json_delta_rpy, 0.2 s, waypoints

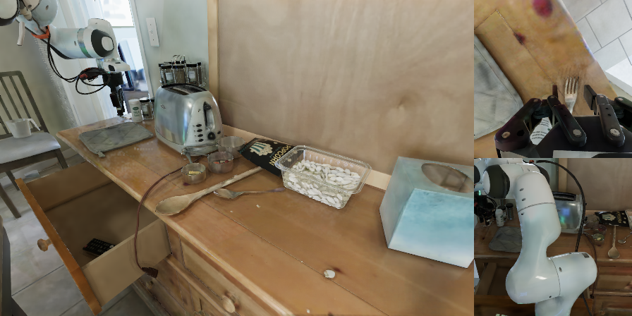R 544 490 35, -3 -1 -100, 44 90 -2, 44. Camera 282 -590 339, 57 66 -48, 75 -66 -1

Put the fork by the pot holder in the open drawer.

{"arm": {"position": {"x": 3.1, "y": 3.7, "z": -23.5}, "rotation": {"roll": 0.0, "pitch": -0.7, "yaw": 0.9}}}
